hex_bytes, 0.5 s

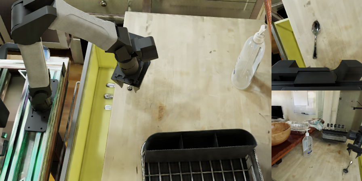R -23 952 627, 13 95 27, 92 -2 -40, 50. Camera 1001, 0 84 54, 100 0 0

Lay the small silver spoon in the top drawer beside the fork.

8028087FE80D80C8014D6
